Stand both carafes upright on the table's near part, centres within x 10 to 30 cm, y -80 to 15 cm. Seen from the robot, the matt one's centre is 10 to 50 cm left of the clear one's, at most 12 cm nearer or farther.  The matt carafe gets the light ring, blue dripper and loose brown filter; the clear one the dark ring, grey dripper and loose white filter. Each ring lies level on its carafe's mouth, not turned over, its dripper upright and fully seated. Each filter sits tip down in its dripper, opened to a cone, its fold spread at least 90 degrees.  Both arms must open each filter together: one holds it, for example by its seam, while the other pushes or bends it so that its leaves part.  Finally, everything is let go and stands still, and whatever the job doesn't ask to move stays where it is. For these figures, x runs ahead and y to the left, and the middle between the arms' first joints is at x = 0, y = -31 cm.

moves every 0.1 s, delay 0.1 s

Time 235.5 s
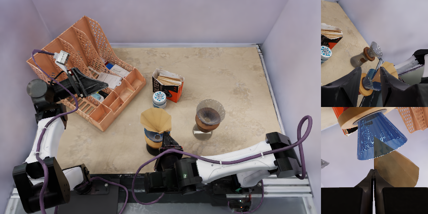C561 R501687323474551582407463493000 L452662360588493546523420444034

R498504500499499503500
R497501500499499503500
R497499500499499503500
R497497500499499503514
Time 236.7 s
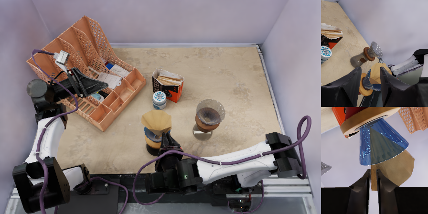C561 R501689323473550582408461494010 L452662360588493546523420444034

R500497498500499500513
R501495496500499500513
R503490490500500500509
R505485485
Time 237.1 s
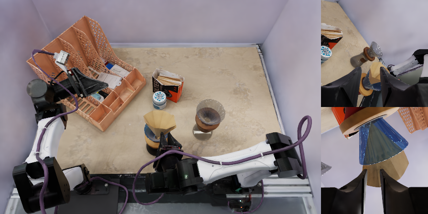C561 R501688323473550582408460494022 L452662360588493546523420444034

R508480481500500498500
R512480481501501496500
R511485485502501496500
R508490489502502498500
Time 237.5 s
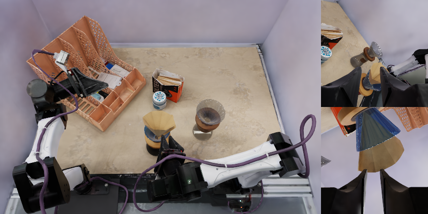C561 R502683318470551581409459493022 L452662360588493547523420444034

R505495494502502498500
R502497497502502499500
R501498499502502499500
R500498499503501498500
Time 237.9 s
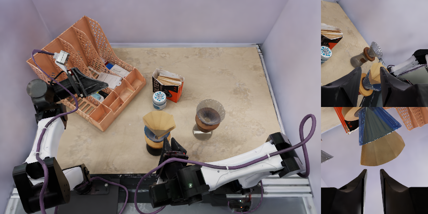C561 R503681316472552581409459494022 L452662360588493547523420444034

R499498498503501498500
R499498498503500498500
R499498498
R500498499
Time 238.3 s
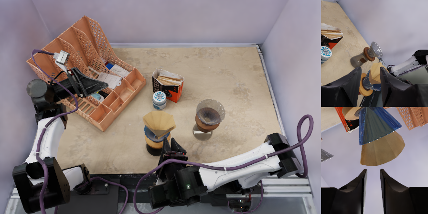C561 R503681316473551581408460494022 L452662360588493547523420444034

R501498500
hold
hold
hold
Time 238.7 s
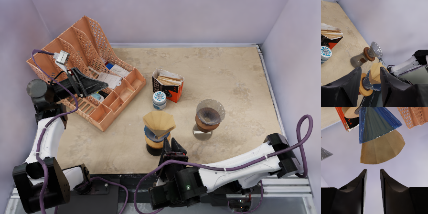C561 R503681316473550582408461494022 L452662360588493547523420444034

hold
R499499501497502502478
R498498502495505504478
R497495506489511509487
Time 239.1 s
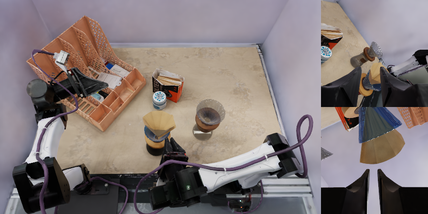C561 R503680316473550582409460494007 L452662360588493547523420444034

R498495509483516512500
R499495512477521515500
R501497513473523517500
R501500511471524518500
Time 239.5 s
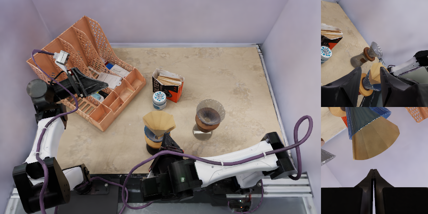C561 R500675319476556580416447512000 L452662360588493547523420444034

R502503509470524518500
R501505508469524518500
R499506506468524519500
R498507506467525519500
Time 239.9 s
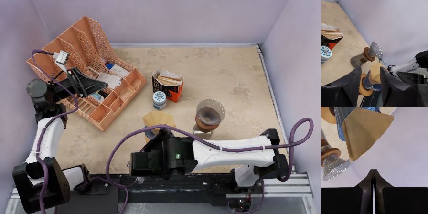C561 R500671324481569570435438544000 L452662360588493547523420444034

R497507505467525520500
R496509504467524520500
R495510502467524521500
R493510501467523522500
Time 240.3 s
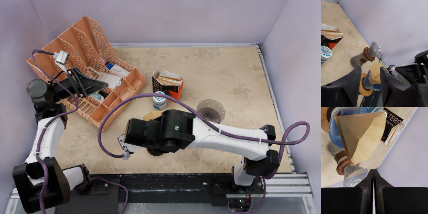C561 R500670330482581556464442573000 L452662360588493547523420444034

R490510500467523523500
R488510500467523524500
R486510500467523524500
R481509498468520526500
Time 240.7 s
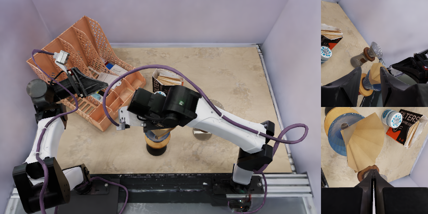C561 R500671334478589540496458591000 L452662360588493547523420444034

R475508496468518528500
R472508497473516527500
R473510499477514525500
R478518498483510520500
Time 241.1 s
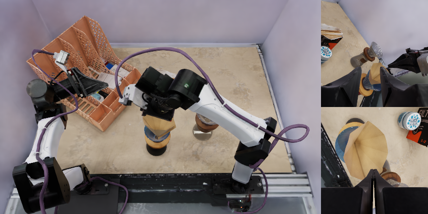C561 R498675336468591525523482596000 L452662360588493547523420444034

R481521496489507517500
R485520493493503514500
R485517492496501513500
R486514491497499512500
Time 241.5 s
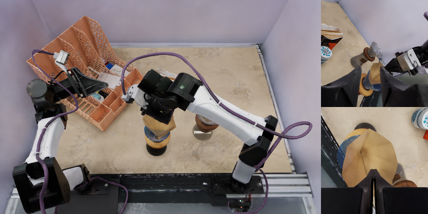C561 R498685336466592519533493594000 L452662360588493547523420444034

R487513488498498510500
R489507488497498509500
R489502487497497509500
R490497489498497509500
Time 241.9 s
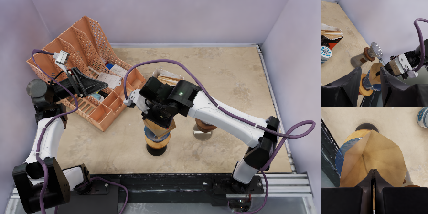C561 R498691334465592519535494594000 L452662360588493547523420444034

R491496491498497509500
R492496492498498508540
R492496493498498508540
R492497493498497508533
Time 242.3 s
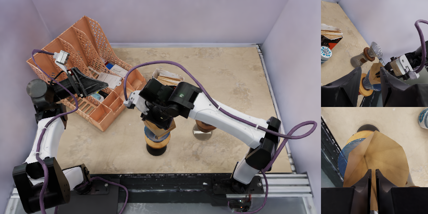C561 R497691334464591519535495593023 L452662360588493547523420444034

R492497493498497507500
R493496494498497507500
R493495496498498505500
R495498497498498503500
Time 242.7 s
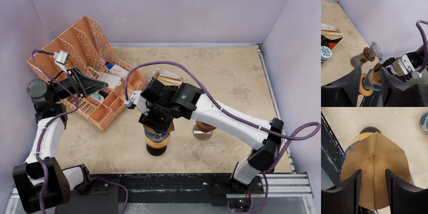C561 R496690333460590518534497594040 L452662360588493547523420444034

R497501499499499501508
R498503500499499500508
R499505501500500500507
R500508502
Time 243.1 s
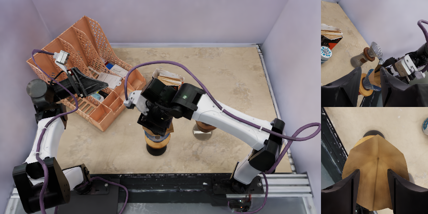C561 R494690332457589516533499594047 L452662360588493547523420444034

R502510502
R502508501
R502506501
R503503501
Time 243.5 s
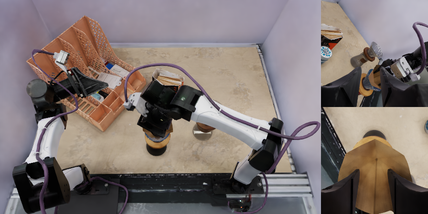C561 R494693332457589515533499594048 L452662360588493547523420444034

R502501502
R502499502
R502499502
R502500501
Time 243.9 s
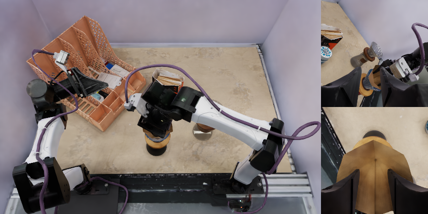C561 R494693332457589516533499594048 L452662360588493547523420444034

R503500501
R502500501
R502500501
R502500502
R502500502
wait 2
R501500500500500499464
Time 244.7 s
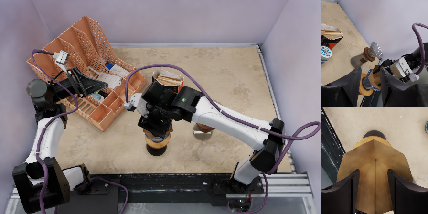C561 R495693332457589516533499594048 L452662360588493547523420444034

R501500500500500499464
R501500500500500499474
hold
hold
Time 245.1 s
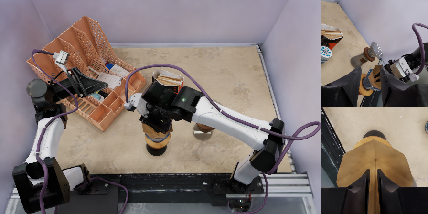C561 R495693332457589516533499594012 L452662360588493547523420444034

hold
hold
R500495501
R499490501
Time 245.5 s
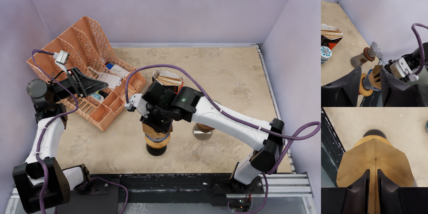C561 R495694331458589515533500594012 L452662360588493547523420444034

R499478501
R497467501
R498459504500500500536
R500457506500500498536
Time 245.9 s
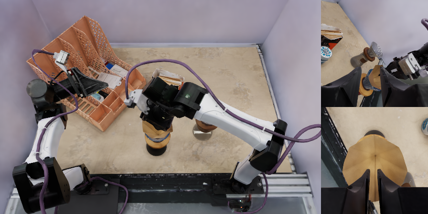C561 R495685332455588517533499594017 L452662360588493547523420444034

R506463525500500498526
R512469543501501499500
R514478563503501502500
R511484571504499505500
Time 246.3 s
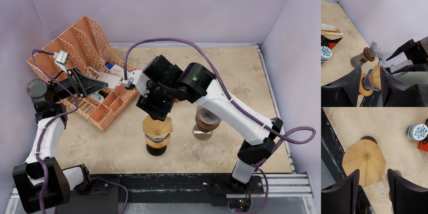C561 R495670341452585522536496593048 L452662360588493547523420444034

R504500573506495508500
R499514575508494510500
R498530576509493510460
R495540580510494511460
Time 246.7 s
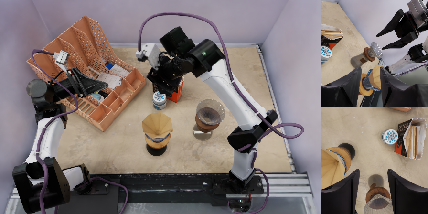C561 R501669364449581529540492591042 L452662360588493547523420444034

R495544582510494512471
R495545584511494512500
R495544581511495512500
R496543576510495511500
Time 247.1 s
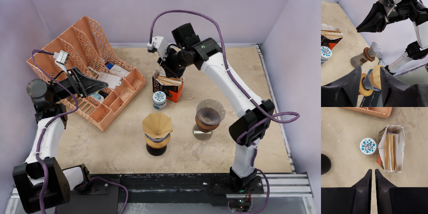C561 R505683387445576534541489591005 L452662360588493547523420444034

R495540563509495510500
R495537553508495509500
R494533533505496506500
R493528518503496505500
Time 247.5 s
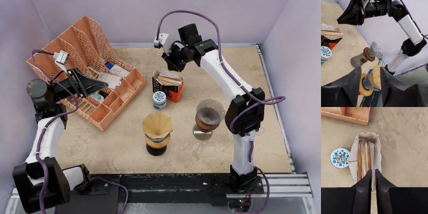C561 R508696405441572538541486590005 L452662360588493547523420444034

R492522507501496504500
R493518503500496503500
R493511503500497503500
R494509503500497503500
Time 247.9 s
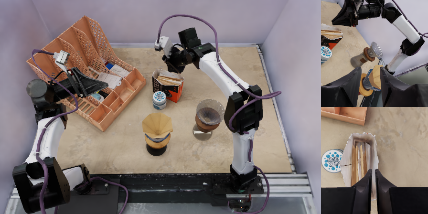C561 R508701407441571538541486590005 L452662360588493547523420444034

R494509503500497503500
R494509502500497503500
R494509502500497503500
R495509501499497503500
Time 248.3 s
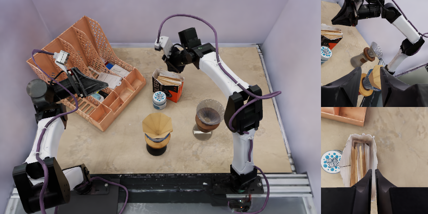C561 R507701407440570539541485590005 L452662360588493547523420444034

R495508501499497502500
R497506502
R499505502
R501503501
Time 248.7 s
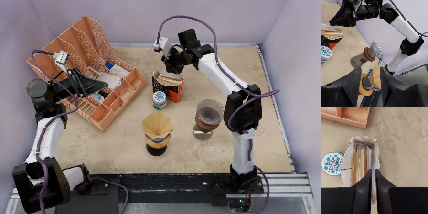C561 R506703407438569536538486591005 L452662360588493547523420444034

hold
R501498501
hold
hold
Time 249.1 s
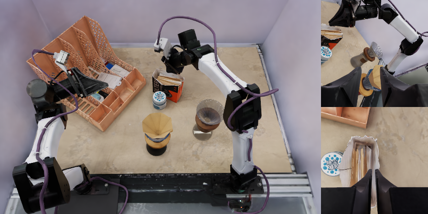C561 R506704407438569536538487592005 L452662360588493547523420444034

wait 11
R499500500
R498501501
R495504502
R493507503
R490510503499499500500
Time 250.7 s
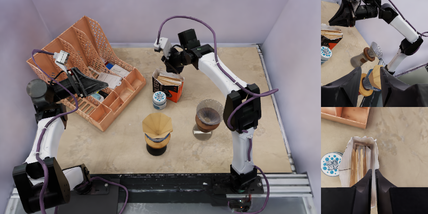C561 R506704408438569536538487591005 L452662360588493547523420444034

R490511504
R490508504500499500500
R490505502
R491500501
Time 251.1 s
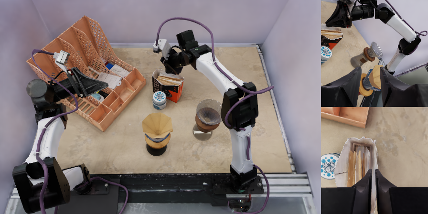C561 R505707409438571535538488592005 L452662360588493547523420444034

R492498500
R493498500
R494499500
R494499500
R494499501
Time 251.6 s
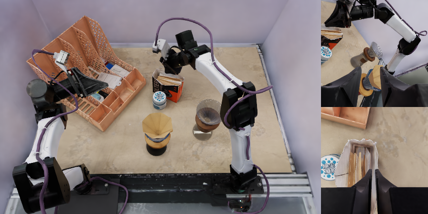C561 R504708409438571534537488592005 L452662360588493547523420444034

R496499501
R498499502
R500499502
R501500502
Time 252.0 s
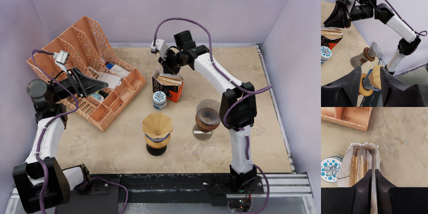C561 R503707409437570534537487592005 L452662360588493547523420444034

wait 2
R501501501
R501502501
R500503501
R500505502499500499500
R500508501
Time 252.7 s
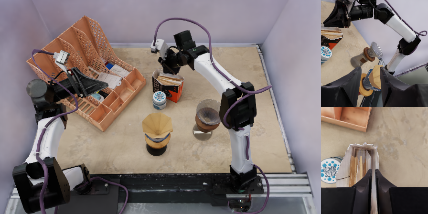C561 R502707409437570535537487592005 L452662360588493547523420444034

R500510501498500499500
R501511499497500499500
R501511498497500499500
R501510497
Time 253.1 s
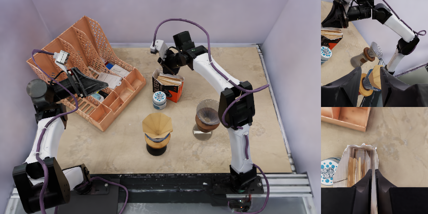C561 R502710410438571534537488592005 L452662360588493547523420444034

R500507496498499499500
R500505495
R500505495
R500505495
R500505495
R500505495
R500505495
R500505495
R501505496
R501505496
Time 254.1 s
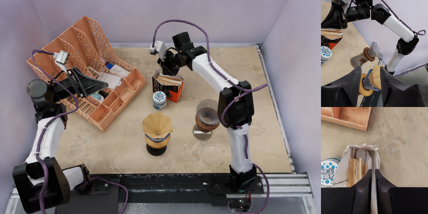C561 R502711410438571533537489592005 L452662360588493547523420444034

R501503497
R501501498
hold
hold
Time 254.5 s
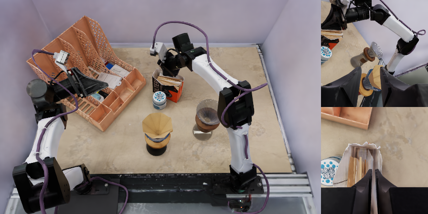C561 R502712409438572532537490592005 L452662360588493547523420444034

hold
R500499499
R499499499
R498499499
R497499499
R497499499
R497499499
R498499500
hold
R499500500
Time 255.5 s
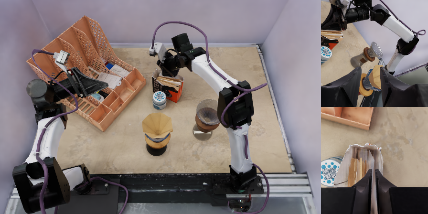C561 R501712409438572532536490593005 L452662360588493547523420444034

hold
R499502501499499500500
R499504501
R499505502
R499506503
R499506503
R499505503
R499503503
R499502503
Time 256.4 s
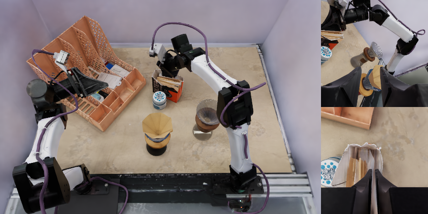C561 R501714408439572531536491593005 L452662360588493547523420444034

R499502503
R499501503
R499499503
R499498503
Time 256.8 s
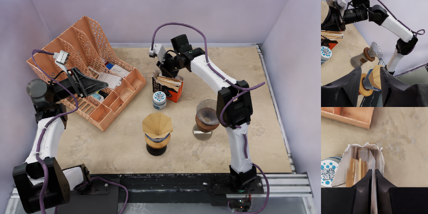C561 R501715409439573531536491593005 L452662360588493547523420444034

R499498502
R499498501
R499498500
R499498500
